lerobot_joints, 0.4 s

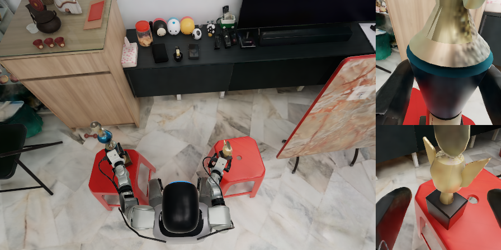R joints 0 -10 8 -7 19 16 -37, 327 -213 171, 84 -41 -35, -44 -90 0, 72. L joints -21 28 6 43 -31 -11 6, 389 387 214, 88 45 -14, 45 -89 2, 56. Camera -100 -35 1316, 49 1 -87, -2 -100 -2
{"right_j1.pos": 0.3, "right_j2.pos": -10.2, "right_j3.pos": 7.6, "right_j4.pos": -7.0, "right_j5.pos": 18.9, "right_j6.pos": 15.5, "right_j7.pos": -37.2, "right_grip.pos": 99, "left_j1.pos": -21.0, "left_j2.pos": 28.3, "left_j3.pos": 6.0, "left_j4.pos": 43.0, "left_j5.pos": -31.0, "left_j6.pos": -11.1, "left_j7.pos": 6.3, "left_grip.pos": 77}

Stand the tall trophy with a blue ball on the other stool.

{"right_j1.pos": 0.3, "right_j2.pos": -10.2, "right_j3.pos": 7.6, "right_j4.pos": -7.0, "right_j5.pos": 18.9, "right_j6.pos": 15.5, "right_j7.pos": -37.2, "right_grip.pos": 100, "left_j1.pos": -20.6, "left_j2.pos": 28.6, "left_j3.pos": 5.6, "left_j4.pos": 42.6, "left_j5.pos": -30.7, "left_j6.pos": -9.9, "left_j7.pos": 7.2, "left_grip.pos": 20}
